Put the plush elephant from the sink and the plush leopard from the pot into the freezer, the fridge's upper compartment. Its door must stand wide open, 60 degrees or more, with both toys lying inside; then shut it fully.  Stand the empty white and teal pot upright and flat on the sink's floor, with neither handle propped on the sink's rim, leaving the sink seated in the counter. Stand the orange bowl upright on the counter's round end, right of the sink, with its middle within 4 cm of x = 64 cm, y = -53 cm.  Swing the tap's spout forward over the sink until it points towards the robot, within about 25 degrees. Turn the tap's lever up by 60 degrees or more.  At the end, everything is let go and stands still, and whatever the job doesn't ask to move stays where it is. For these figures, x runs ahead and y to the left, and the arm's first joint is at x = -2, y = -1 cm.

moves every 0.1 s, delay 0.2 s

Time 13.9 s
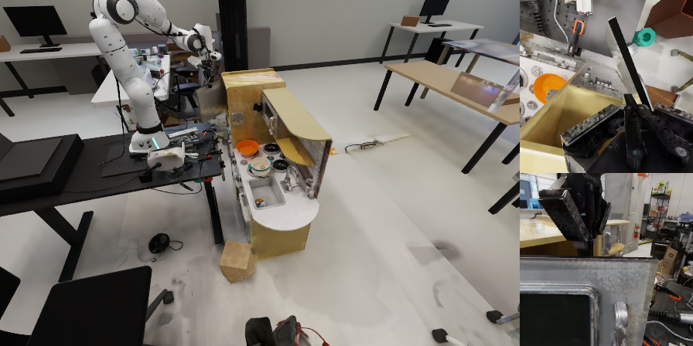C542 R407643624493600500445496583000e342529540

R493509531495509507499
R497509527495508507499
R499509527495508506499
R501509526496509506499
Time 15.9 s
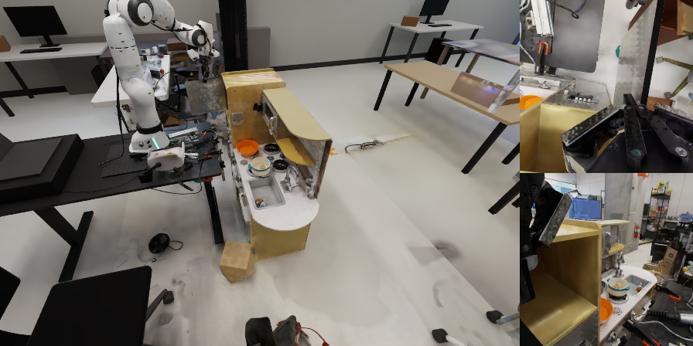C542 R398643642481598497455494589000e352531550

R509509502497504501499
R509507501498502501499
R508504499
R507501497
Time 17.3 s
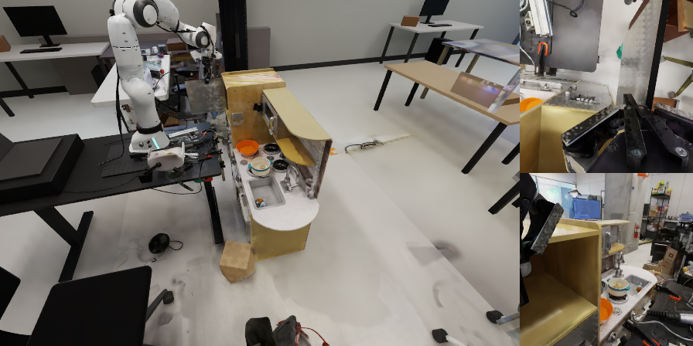C542 R401645644479598495459496591000e355533553

R498501498
R498501498
R499501499
hold
hold
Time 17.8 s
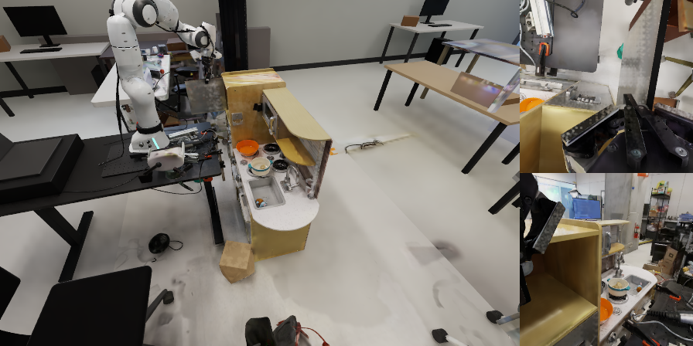C542 R400645643479598495459496591000e355533553

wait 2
R505502491501499497499
R510503482502499495499
R516507470503499492499
R519510462504498491499
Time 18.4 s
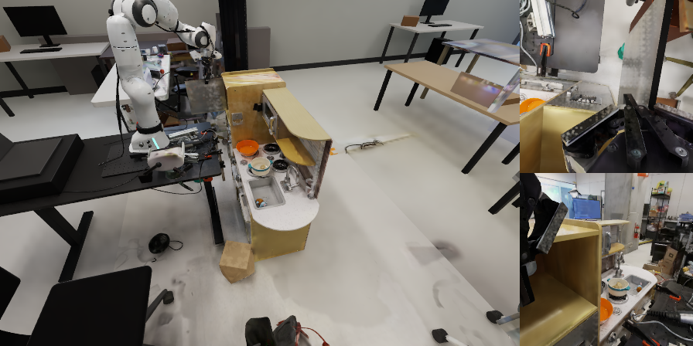C542 R401645641480598494459497591000e354532551

R520511459504498490499
R519514458504499491499
R518517458505500492499
R517520459505501492499
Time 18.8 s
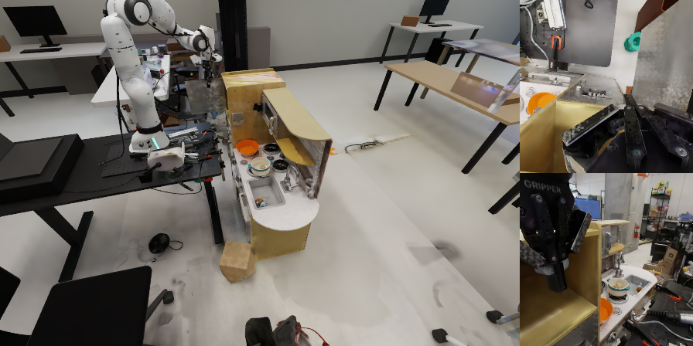C542 R407650629489599497459498591000e349530546

R514516468504501494499
R514516469504501494499
R515517469504502494499
R517519465504502493499
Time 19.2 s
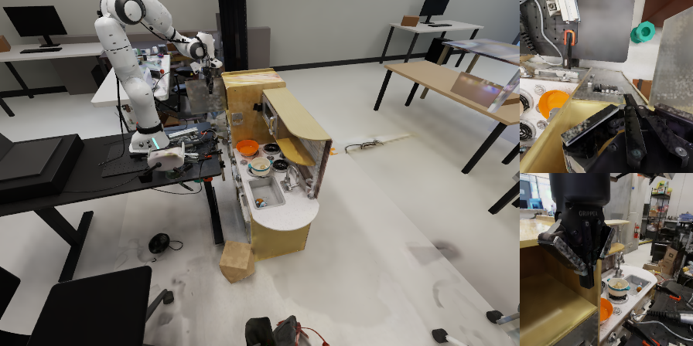C542 R411655619493600500462498593000e346529542

R514515472503501494499
R515516470504501495499
R516516470504502494499
R519519465504503494499
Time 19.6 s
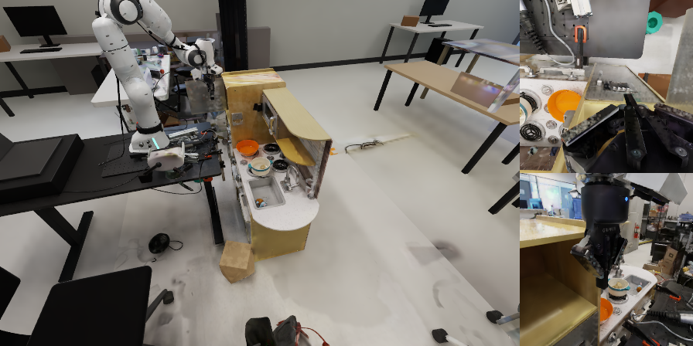C542 R414661609498600502466497594000e345529540

R515515472504502495499
R516515471503501495499
R518515470503501495499
R520517466503502494499
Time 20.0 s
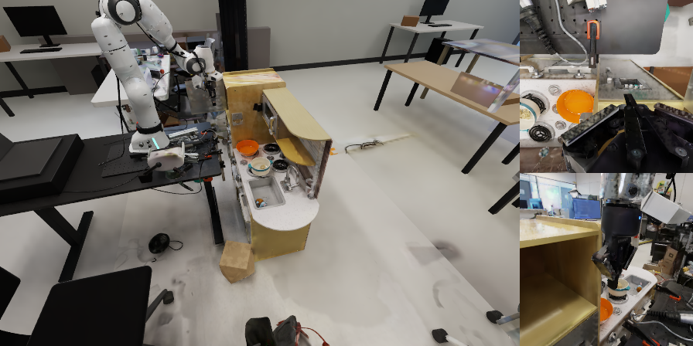C542 R419667598503600505470496595000e345529539

R518514472502502495499
R519516471502502496514
R521518471501502496509
R525521467501502496507
